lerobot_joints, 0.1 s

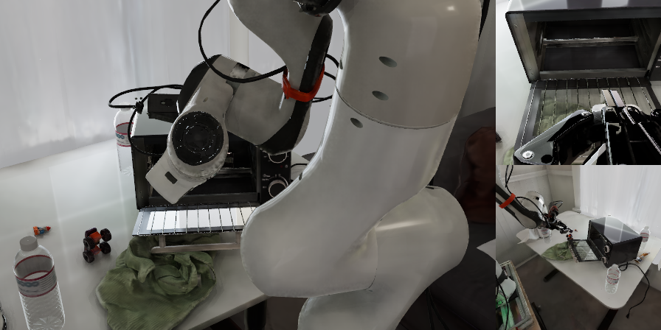R joints -9 -13 15 -156 -132 157 -27, 485 25 232, 78 -24 -57, -32 -95 -3, 3. Camera -418 307 767, 80 -34 -49, -39 -92 0
{"j1.pos": -9.0, "j2.pos": -12.8, "j3.pos": 15.3, "j4.pos": -156.1, "j5.pos": -131.8, "j6.pos": 156.6, "j7.pos": -26.5, "grip.pos": 4}

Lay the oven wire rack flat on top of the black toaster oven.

{"j1.pos": -10.0, "j2.pos": -7.8, "j3.pos": 15.0, "j4.pos": -154.3, "j5.pos": -130.1, "j6.pos": 159.3, "j7.pos": -30.1, "grip.pos": 50}
